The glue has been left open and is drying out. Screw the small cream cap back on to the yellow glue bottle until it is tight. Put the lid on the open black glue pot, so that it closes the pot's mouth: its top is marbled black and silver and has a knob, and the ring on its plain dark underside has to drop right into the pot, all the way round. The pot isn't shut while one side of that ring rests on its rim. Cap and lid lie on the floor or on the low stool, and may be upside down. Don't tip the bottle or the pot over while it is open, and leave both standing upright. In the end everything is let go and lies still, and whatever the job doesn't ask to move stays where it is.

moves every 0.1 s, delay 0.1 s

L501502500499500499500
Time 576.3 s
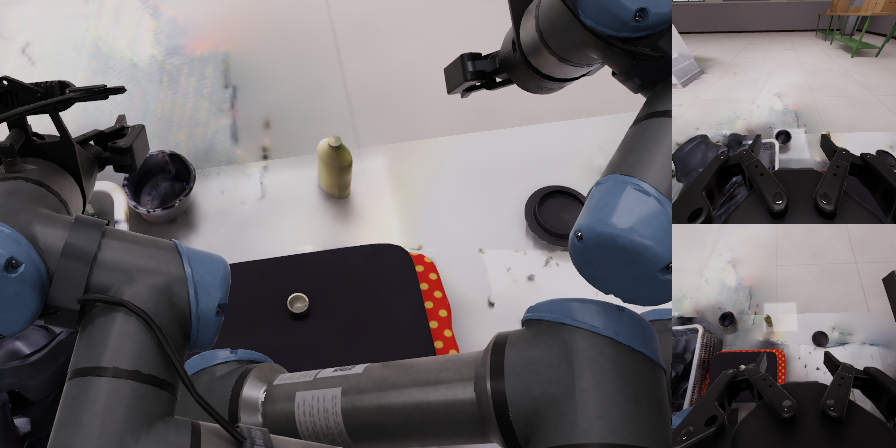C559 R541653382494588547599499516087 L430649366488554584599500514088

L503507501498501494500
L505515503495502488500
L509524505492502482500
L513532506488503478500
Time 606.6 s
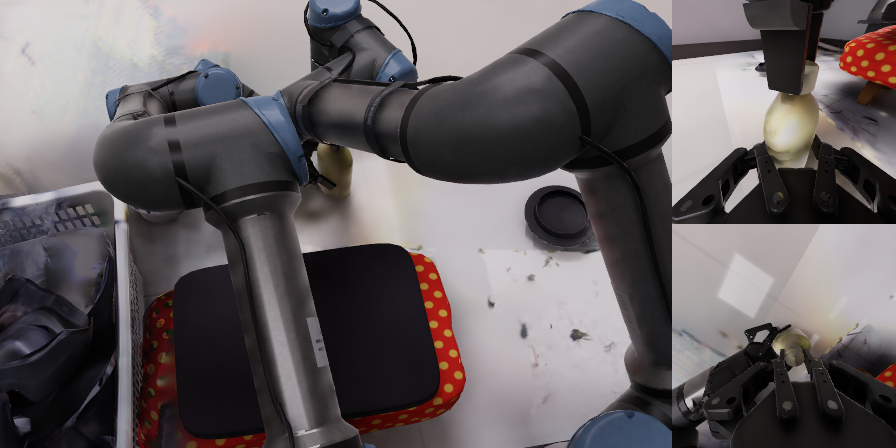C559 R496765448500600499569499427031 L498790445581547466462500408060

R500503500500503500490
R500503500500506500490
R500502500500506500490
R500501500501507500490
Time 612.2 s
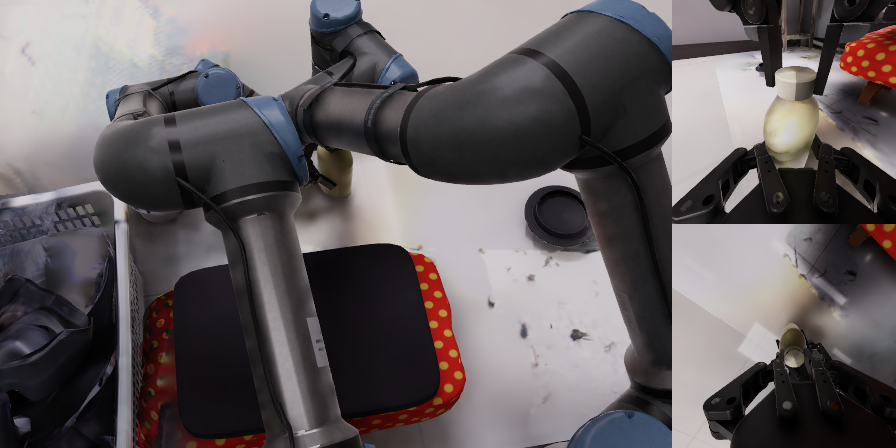C559 R496766447500600499430500429031 L498790446581547466462500408060

R501499502501516500490
R501498502501510500490
R502498502501504500490
R502498502
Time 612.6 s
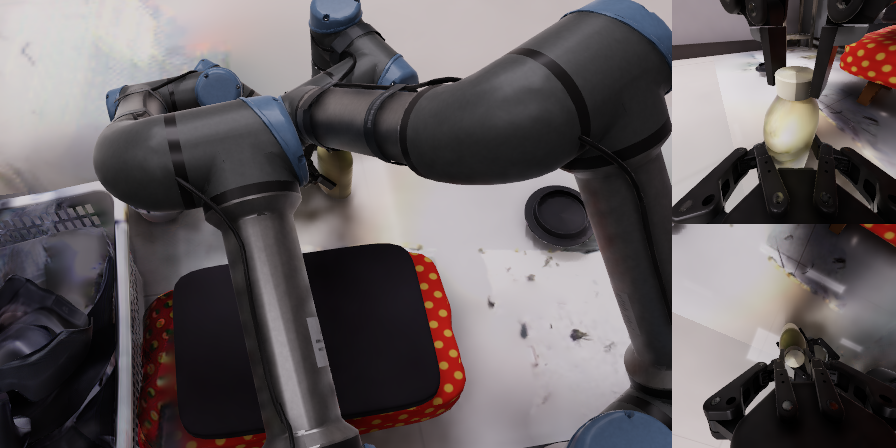C559 R496766447500600500419500441031 L498790446581547466462500408060

R502498502
R501498502
R501498502
R501498502
R502498502
R502498502
R501498502
R501498502
R501498502
R502498502
R501498502500501500524 L500500499500500500529
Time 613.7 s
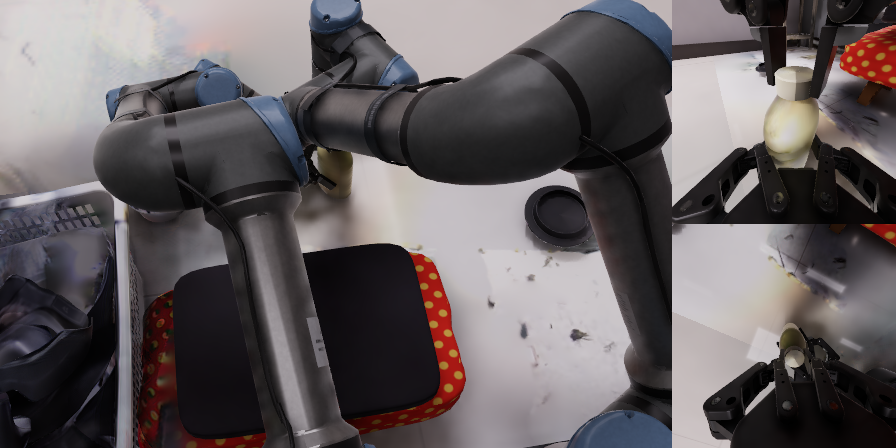C559 R496766447500600500419500441031 L499790446581547466462500408060

R501498502500501500524 L500500499500500500529
R501498502500501500524 L500500499500500500529
R501499502500500500515 L499500500500500500522
L499500500500500500510
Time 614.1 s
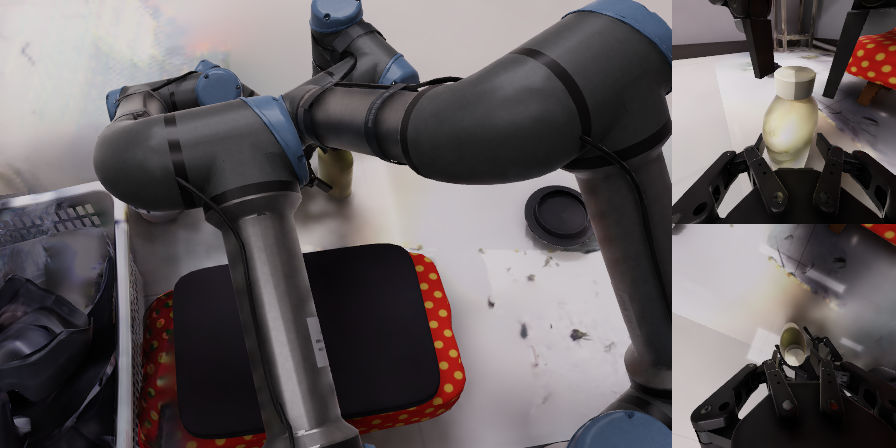C559 R496766448500600500419500442053 L499790445581547466462500408083

hold
hold
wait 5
R503496500 L495497502
R505491500 L491494504
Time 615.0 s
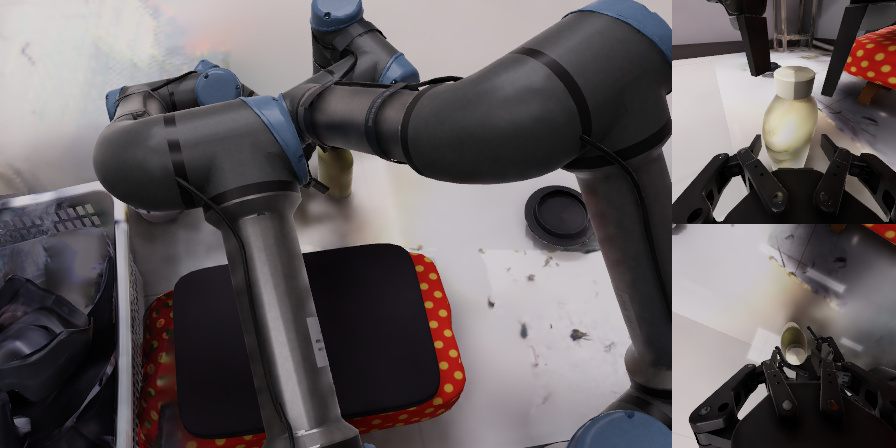C559 R496766448500600500419500442054 L498790445581547466462500408088

R507486501 L487491506
R507485501 L487492505
R507486501 L487492505
R507486501 L488493505
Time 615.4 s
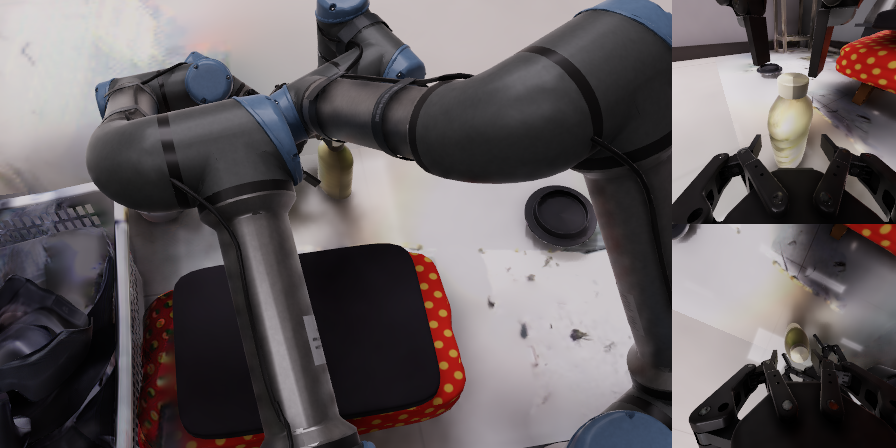C559 R499762449500600500419500442054 L494787447581547466462500408088

R507486500 L488493505
R506487500 L489494504
R506487500 L489495503
R504492500 L493498502
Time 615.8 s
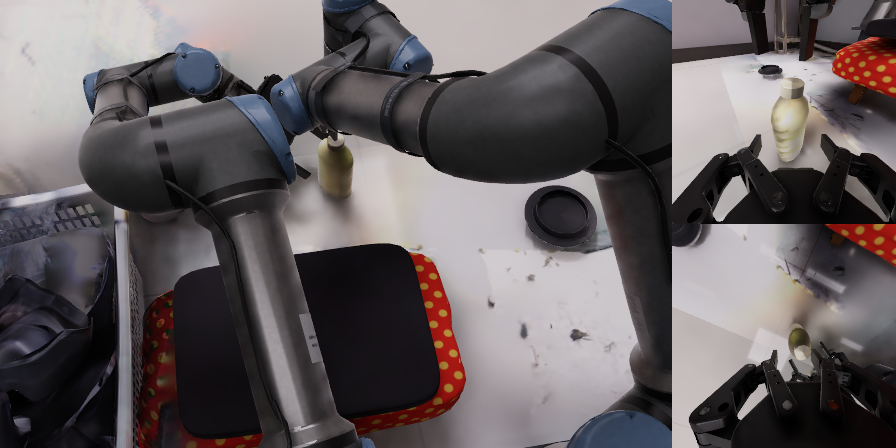C559 R501757449500600500419500442054 L489783449581547466462500408088

R502495500 L495500501
L498501499
L498501500
L499501500
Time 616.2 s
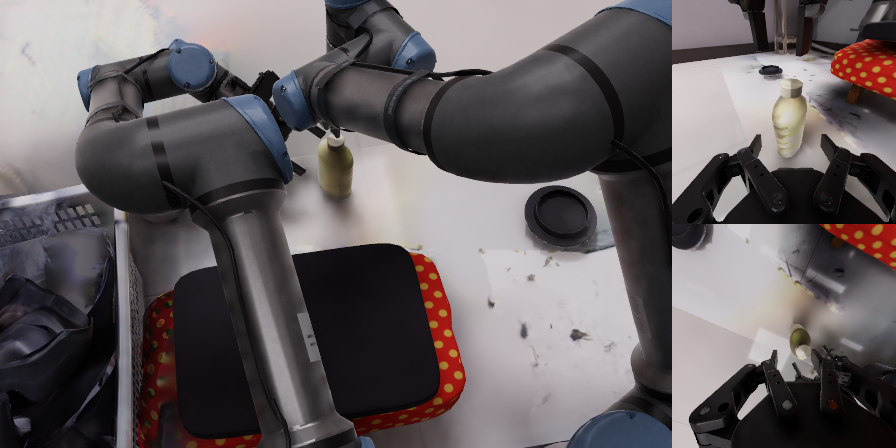C559 R502756449500600500419500442054 L488782450581547466462500408088

L498501500
L498501499
L498501499
L499501500
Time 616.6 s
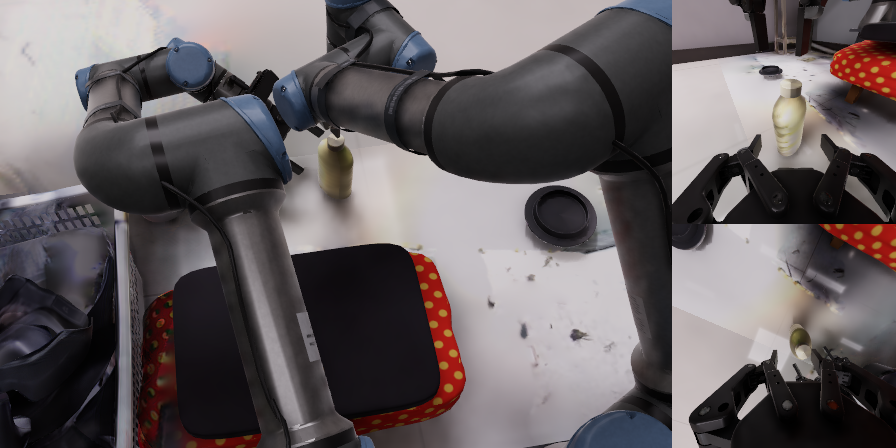C559 R502756449500600500419500442054 L487782450581547466462500408088

L498501500
hold
L499502499
L500502499
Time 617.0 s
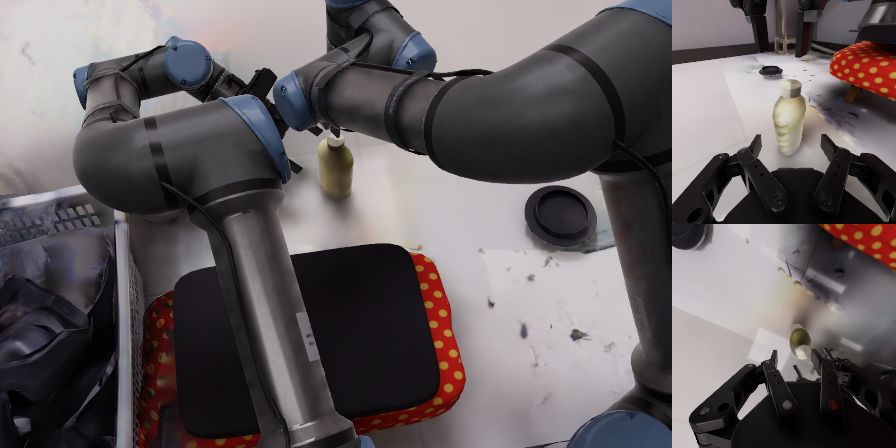C559 R502756449500600500419500442054 L486782451581547466462500408088

L501502499
L501502499
L501502499
L501502499
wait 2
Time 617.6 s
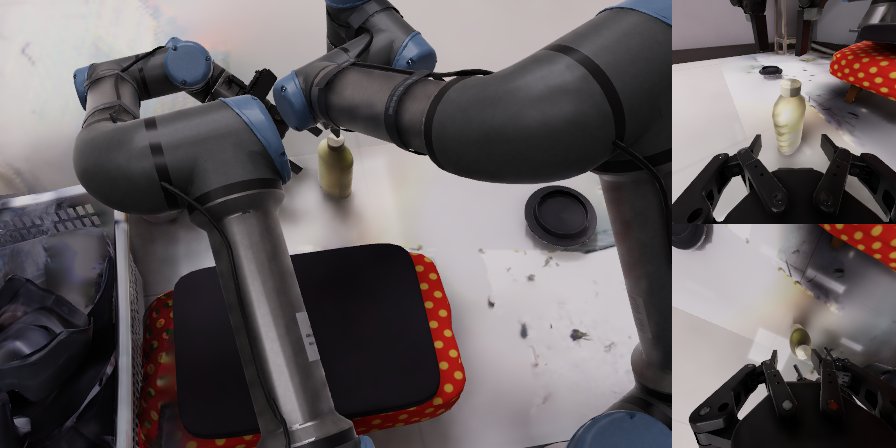C559 R502756449500600500419500442054 L486782451581547466462500408088

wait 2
R501500501
R503501501500498500500
R507502502500496500500
R511504502500494500500
R515505502500492500500
R519507503500490500500
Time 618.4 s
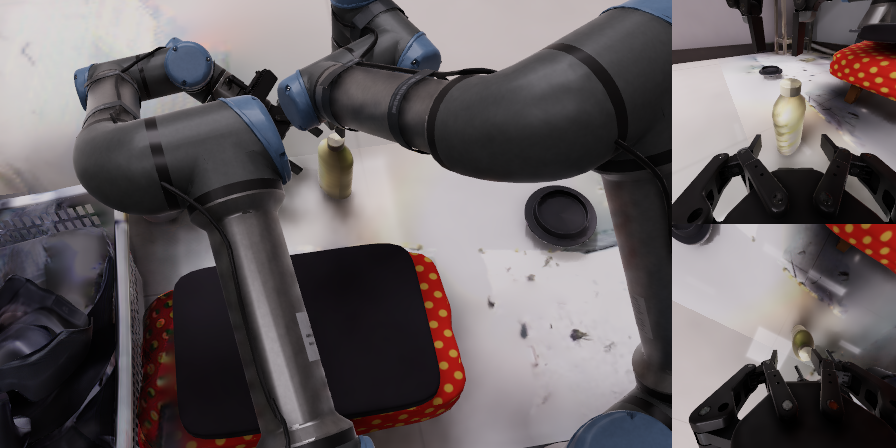C559 R504757449500600500422500437054 L486782451581547466462500408088

R522507503500488500500
R525508503500486500500
R528509502500484500500
R531510503500483500500
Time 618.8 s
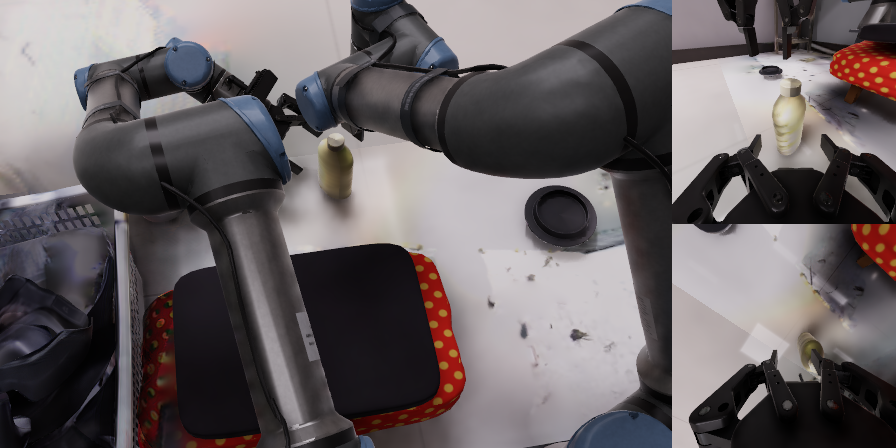C559 R512759450500600500433500426054 L486782451581547466462500408088

R533510502500482500500
R535511502500481500500
R537512500500479500500
R538512500500479500500
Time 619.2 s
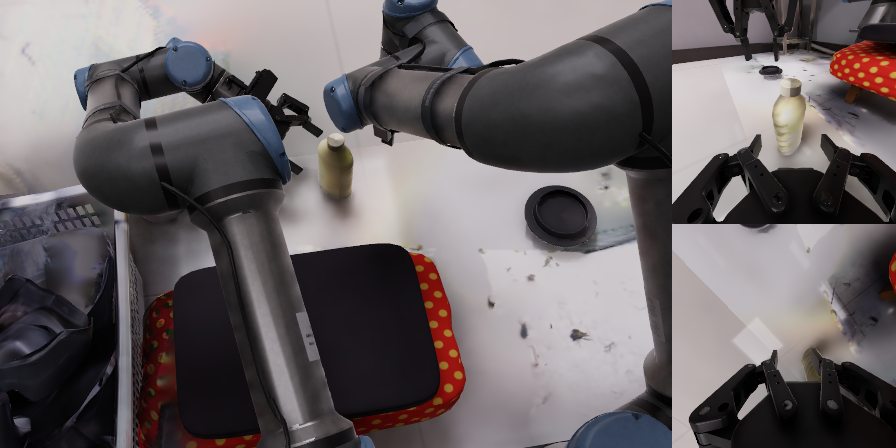C559 R524763451500600500453500412054 L486782451581547466462500408088

R539512498500478500500
R540512498500478500500
R541512496500476500500
R541512496500476500500
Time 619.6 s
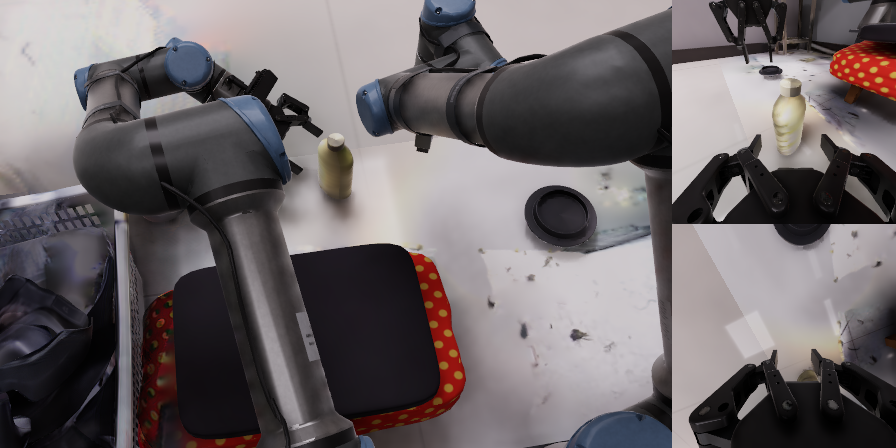C559 R538767450500600500479500402054 L486782451581547466462500408088

R541512494500476500500
R541512493500477500500
R541512491500477500500
R540511491500477500500
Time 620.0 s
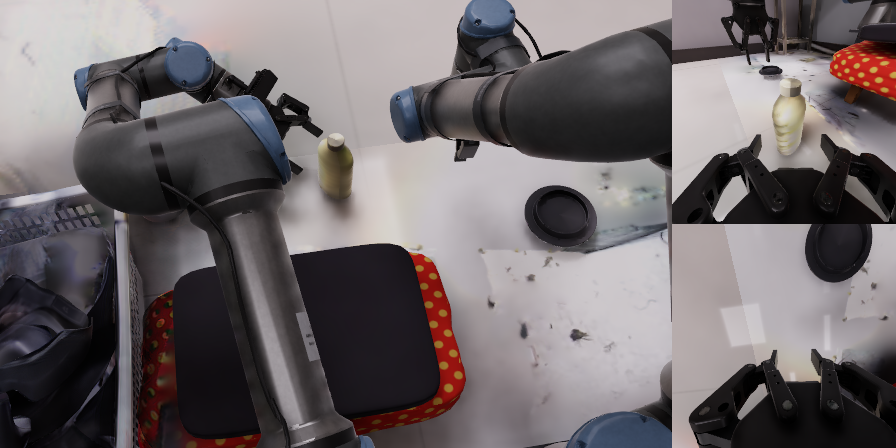C559 R553771448500600500510500400054 L486782451581547466462500408088

R539511490500477500500
R537510490500477499500
R536510489500478499500
R535510489500479500500
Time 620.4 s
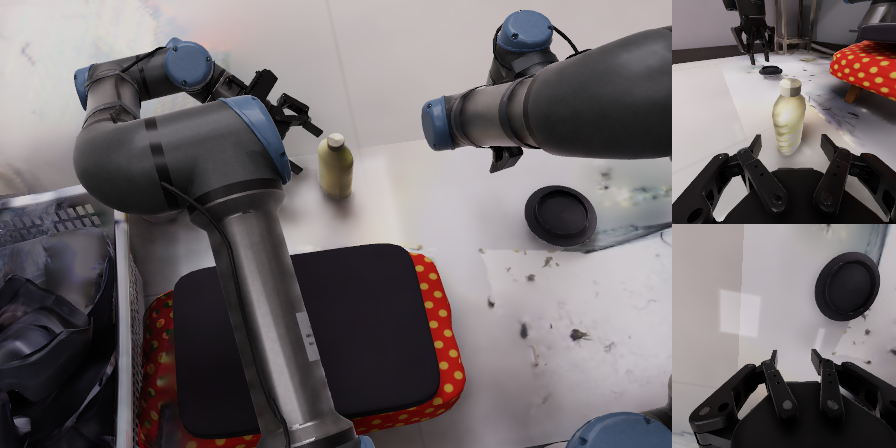C559 R567775445500600500538500408054 L486782451581547466462500408088

R534509488500480500500
R531509488500481500500
R529508488500482500500
R527507489500483500500
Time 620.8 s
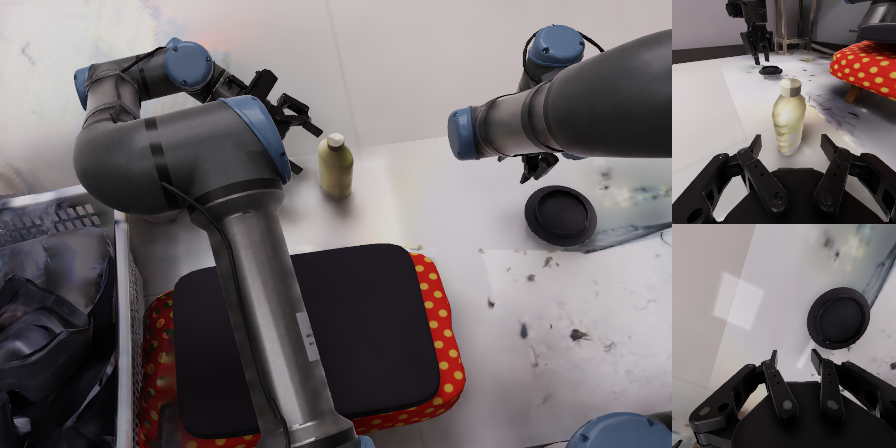C559 R578778440500600500561500420054 L486782451581547466462500408088

R524507489499485500500
R521506490500486500500
R518505491500488500500
R515505491500490500500
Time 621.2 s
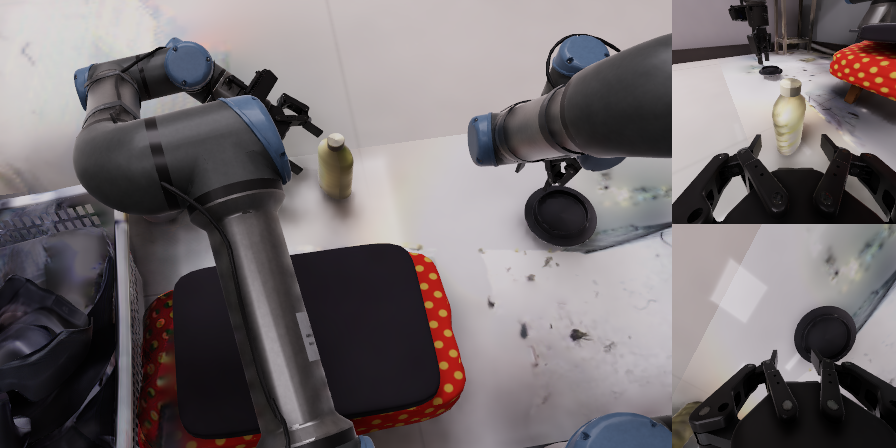C559 R587780437500600500575500434054 L486782451581547466462500408088

R512504494500493500500
R510503496500495500500
R506502497500497500500
R503502498
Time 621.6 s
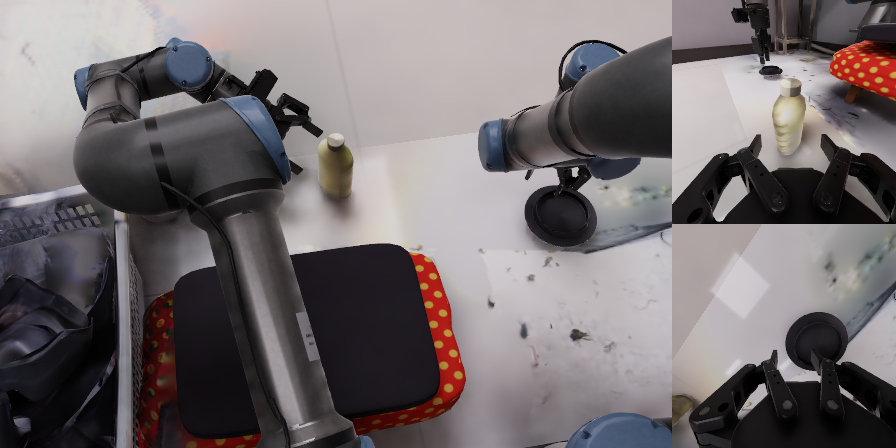C559 R591781435500600500581501441054 L486782451581547466462500408088

R501502498
hold
hold
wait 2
R501503500500500499489 L496496498500500499490
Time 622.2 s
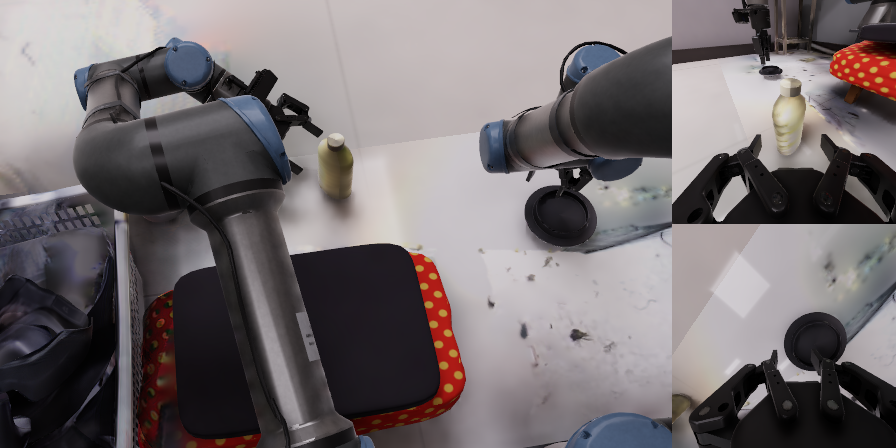C559 R591781434500600500581500441054 L486782451581547466462500408088

R500505500500500499489 L492491496499500498490
R500506500500500500490 L489487494499500498490
R499506499 L488486496500499498500
R499506499499500500489 L489485496500499498492
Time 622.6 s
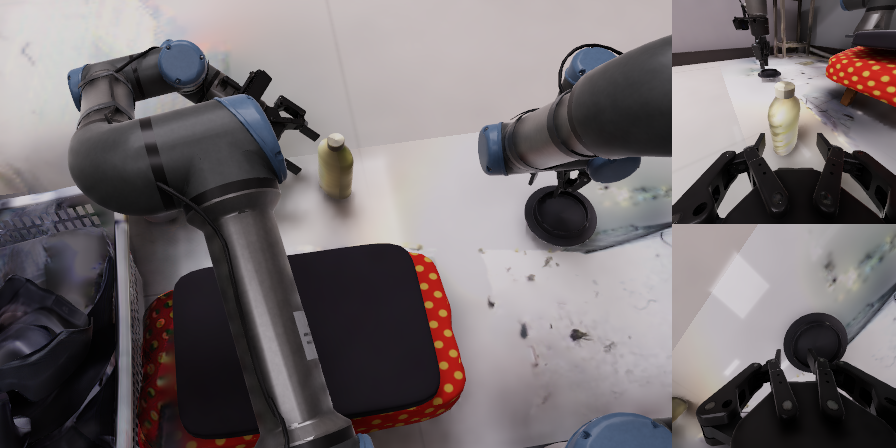C559 R591783434500600500581500441043 L484780449582545465462499408078

R500506499499500500489 L490485496499499497493
R500507500500500500490 L491483495499500498494
R499506500 L492484496500500498500
R499506500500499499494 L493484495500499498500
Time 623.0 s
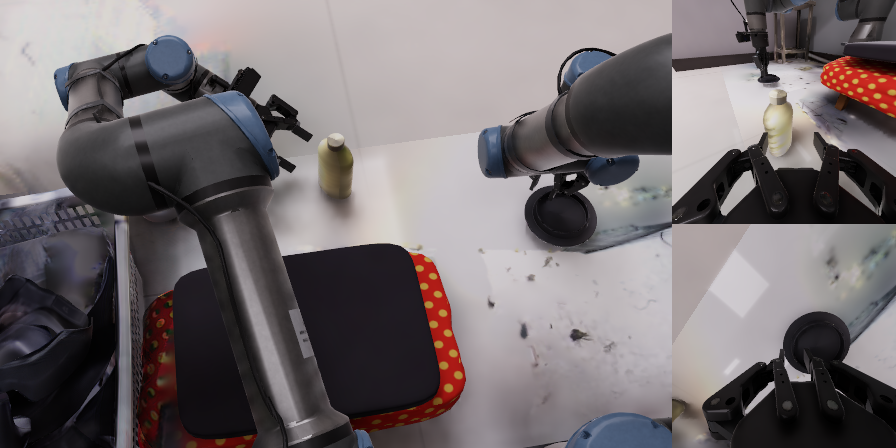C559 R591785434500600500581500441032 L481776447584542465462499407070

R500506499499499499494 L493485495499499497500
R500507500500500500494 L493483495499499497500
R500508501 L494483495499500496500
R499508501 L495482494500500496500
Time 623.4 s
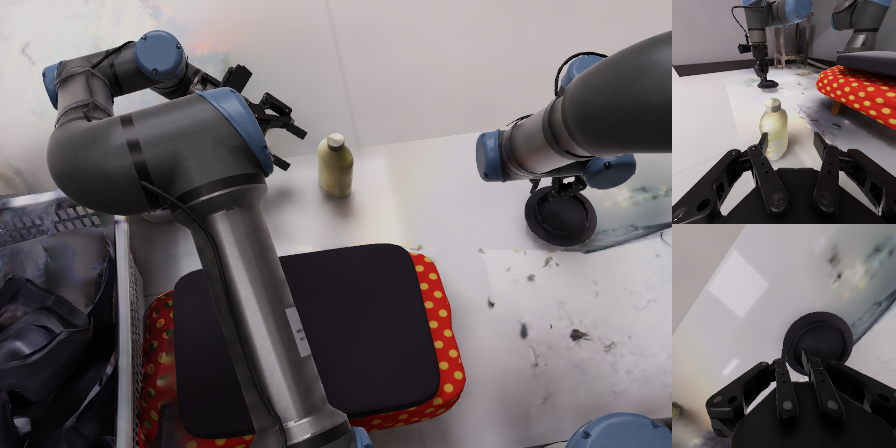C559 R591788434500600500581500442026 L479771444586538466463499407070

R500508499 L496484495500500497500
R500507500 L497484495500500497500
R500508500 L498483495499499497500
R500509500 L499481494499499496500
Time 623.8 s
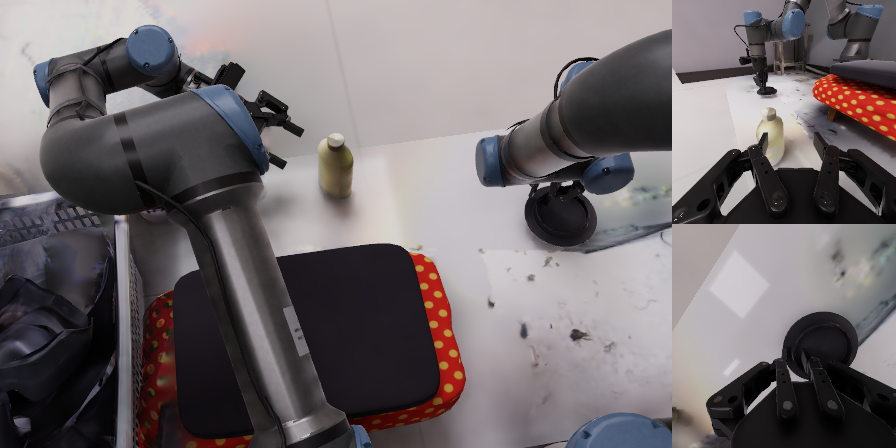C559 R591790434500600500581500441026 L478767442587535465463500407070

R500508501 L499483495499499497500
R500504501 L500484495499500496500
L501484494499500496500
R500500501500500500474 L502482494499500496500
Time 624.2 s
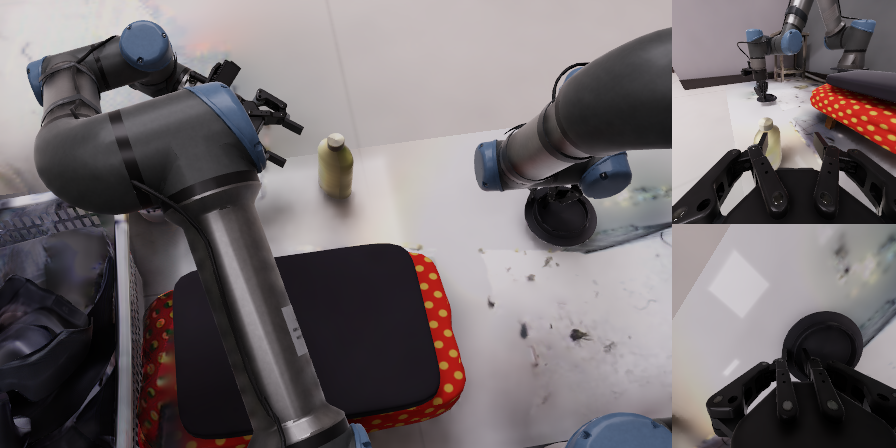C559 R591793434500600500581500441026 L479761440589529465463500407070

R500500501500500500474 L502483495499500496500
R500500501500500500476 L503483495499500496500
R500500500500500500493 L504483495500500496500
R500500500500500500494 L505484495499500496500
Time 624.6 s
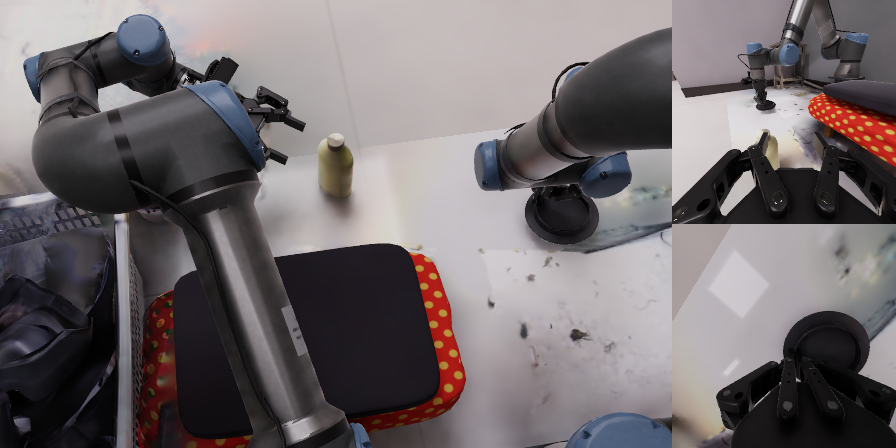C559 R591793434500600500581500441006 L480756437590523464463500407070

R500500500500500500494 L505483496499500496500
R500500500500500500494 L503489498
R500495500 L504490497500500498500
R500489500 L506487496500500497500
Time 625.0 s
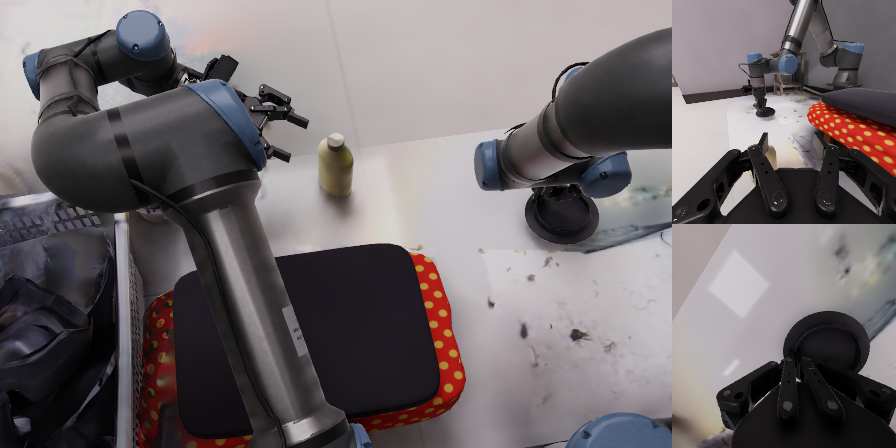C559 R591793434500600500581500441006 L482751436591519464463501407070

R500484500 L508483495499500496500
R500484500 L508484495499500496500
R500485500 L508484496499500496500
R500485500 L508484495499500496500
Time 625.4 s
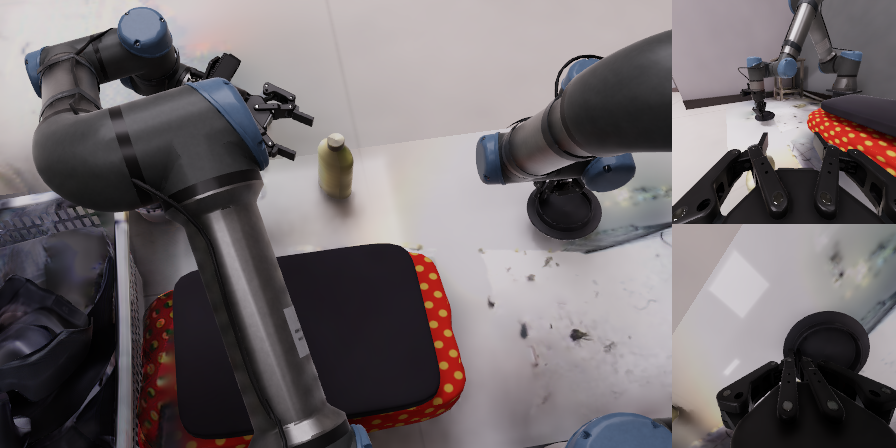C559 R591788434500600500581500441006 L484747434592514464463501407070

R500484500 L508483496499500496500
R500486500 L507485496499500497500
R500492500 L504490498
R500497500 L502495499
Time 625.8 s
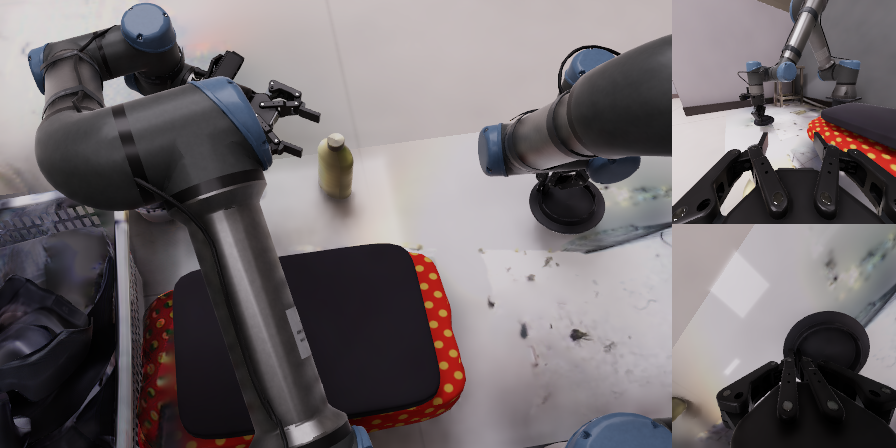C559 R591783434500600500581500441006 L487742432593509464463501407070

L500497501
L500497501
L499497501
L500498500
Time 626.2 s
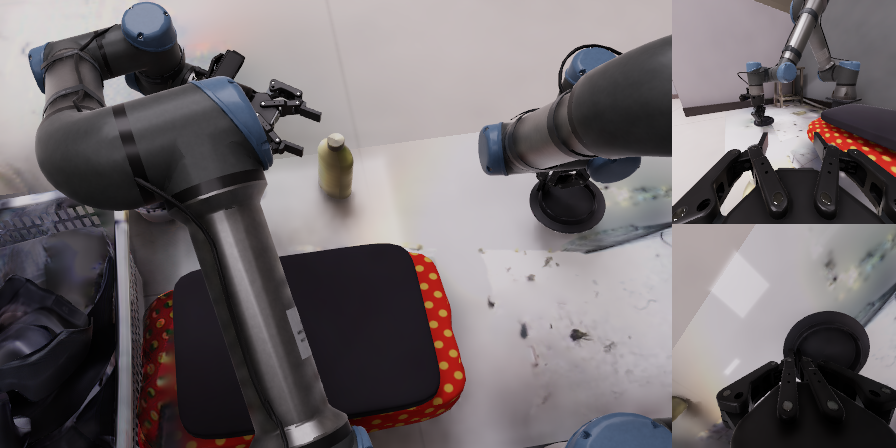C559 R591783434500600500581500441006 L487742432593509464463501407070

hold
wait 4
R497499501
R490495505503501503494
R480490511507502506494
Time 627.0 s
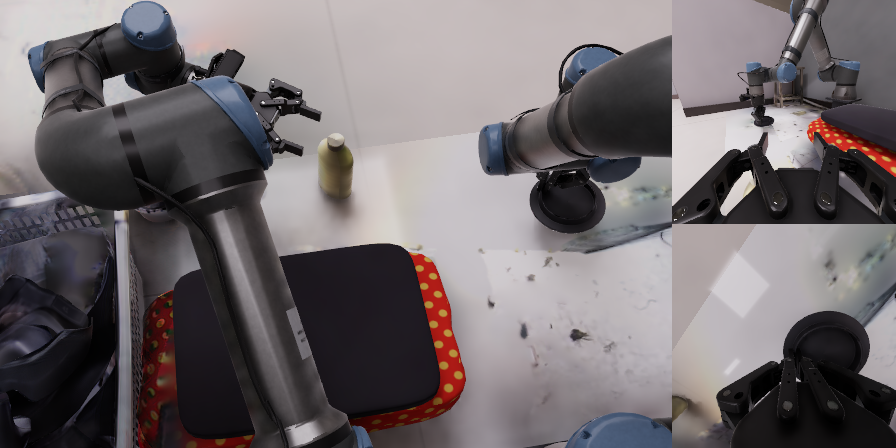C559 R591783434500600500581500441006 L487741432593509464463501407070

R469483517511503511494
R459477521513504514494
R451468522515504517494
R444459522517503520494
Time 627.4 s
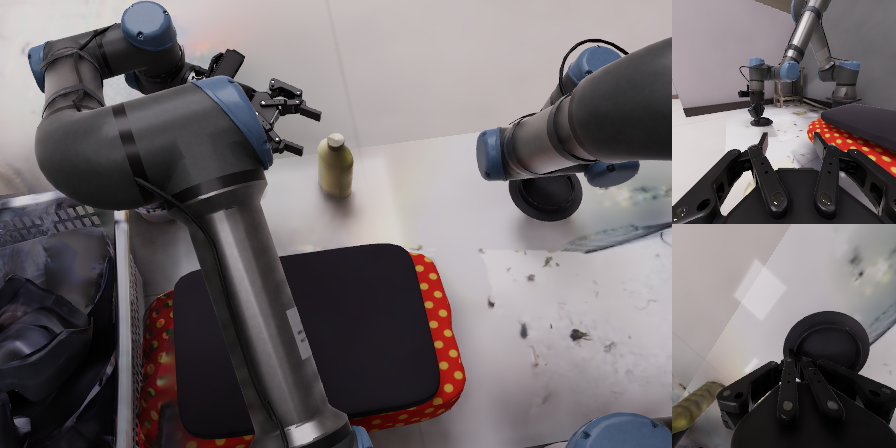C559 R579776440486598514577520439006 L487741432593509464463501407070

R439449519518502523494
R436441514518500525494
R436433507518498526494
R437427498517496526494
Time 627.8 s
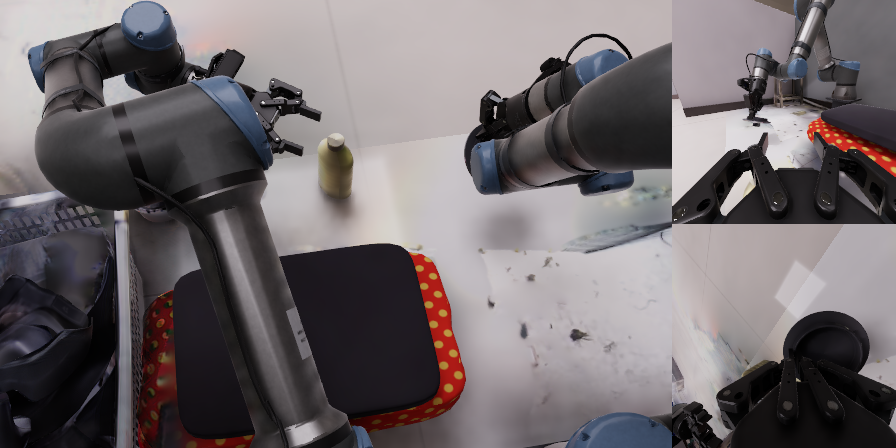C559 R557757447459584536565554446006 L487741432593509464463501407070

R439423488516494526494
R443422477515492526494
R449423468515490524494
R455427461514488522494
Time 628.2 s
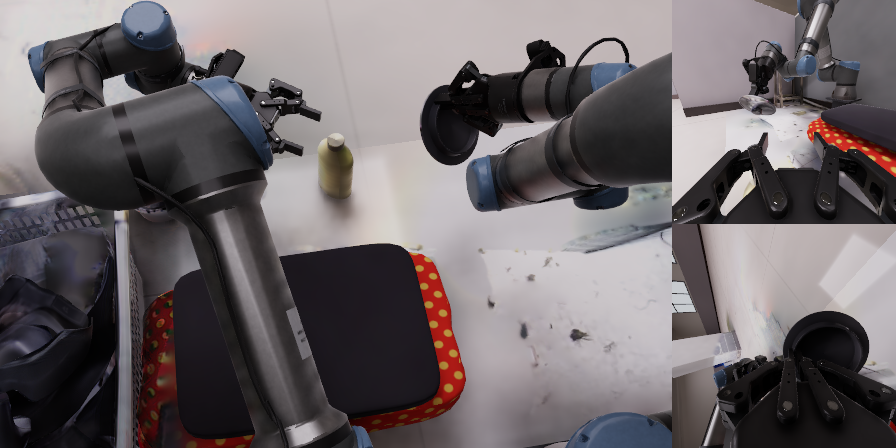C559 R536729442432557546545582465006 L487741432593509464463501407070

R462434457512488519494
R469443455510488517494
R476452457508489514494
R482462462507490511494
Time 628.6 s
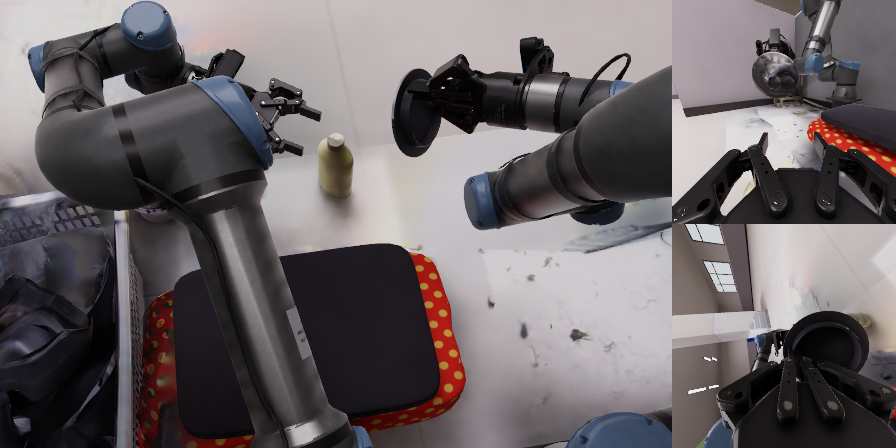C559 R523705426415532541527595484006 L487741432593509464463501407070

R487473470505492508494
R492485481503495504494
R496494492502497502494
R499498498
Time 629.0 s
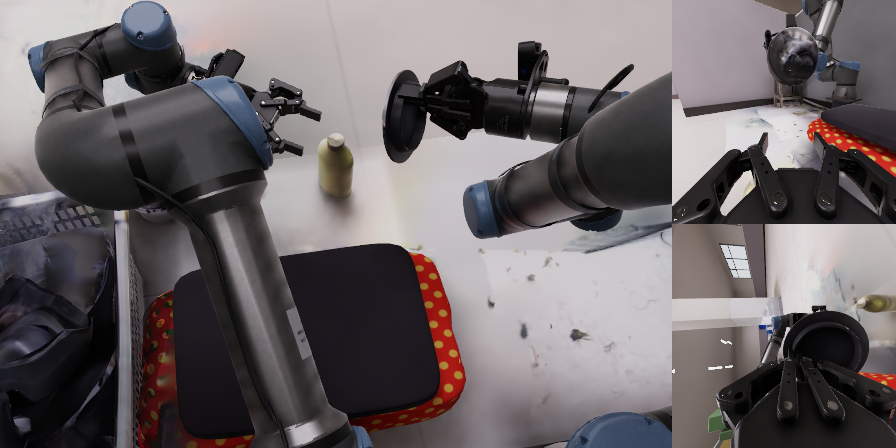C559 R519696417409521535520598492006 L487741432593509464463501407070

hold
hold
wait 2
L505493497500500498500
L517476489498500493500
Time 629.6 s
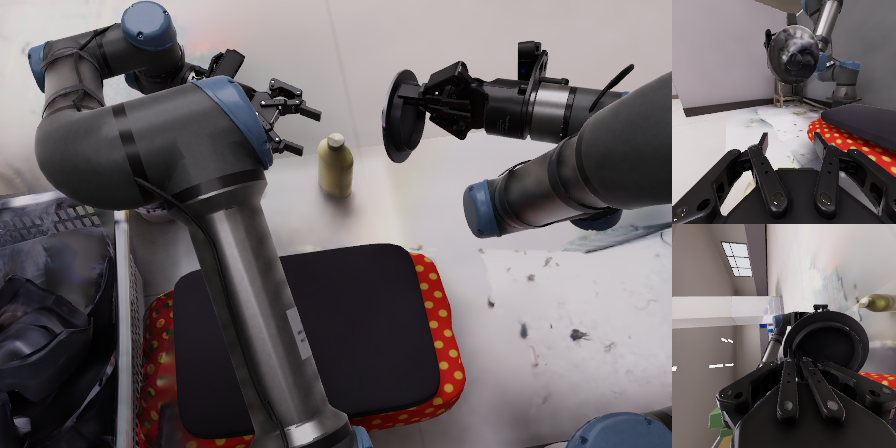C559 R518696416408520534519598493006 L487741432593509464463501407070

L532454479495501487500
L541438473493501483500
L542433474492500483500
L536440479493498485500
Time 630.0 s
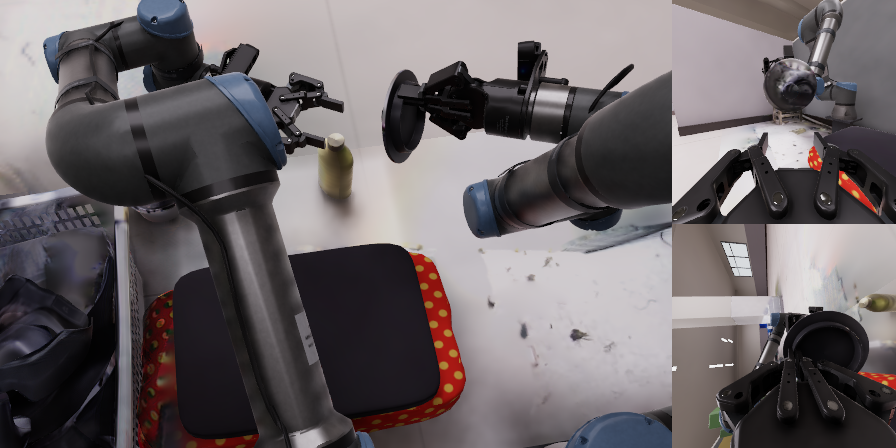C559 R518696416408520534519598493006 L497728426593495463463502407070

L524459487495498490500
L511481495497499496500
L503495499
hold
